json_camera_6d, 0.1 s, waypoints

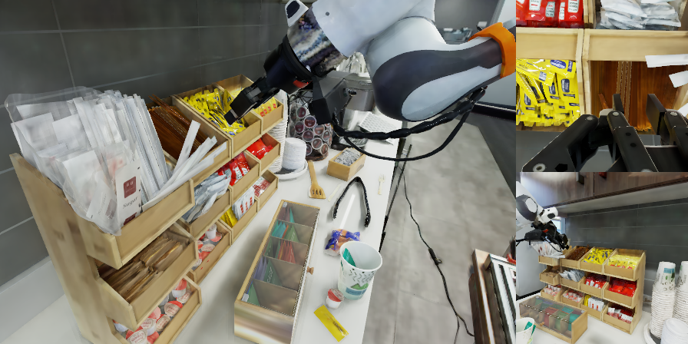R -42 -107 542, -66 42 62, -45 44 -78, 29. Camera 559, 5 -88 -48
{"arm": {"position": [-0.042, -0.107, 0.542], "rotation": [0.596, 0.796, 0.106, -0.450, 0.440, -0.777], "gripper": 0.029}}

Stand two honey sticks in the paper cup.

{"arm": {"position": [-0.078, -0.118, 0.549], "rotation": [0.593, 0.801, 0.081, -0.449, 0.412, -0.793], "gripper": 0.029}}
